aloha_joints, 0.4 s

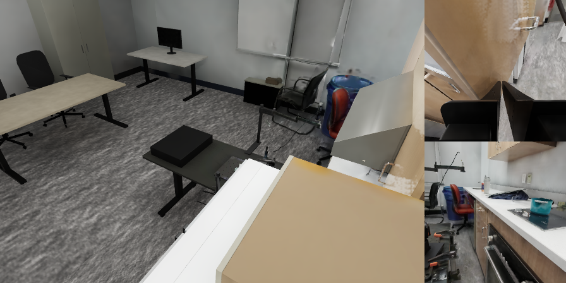R joints -65 129 36 68 -21 1, 244 -370 50, 69 -60 -40, -70 -69 -17, 2. Camera 915 -1301 1473, -64 54 -55, 64 77 0
[-1.130, 2.259, 0.629, 1.187, -0.375, 0.022, 0.03]

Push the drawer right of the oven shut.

[-0.980, 2.281, 0.708, 1.141, -0.312, 0.060, 0.04]
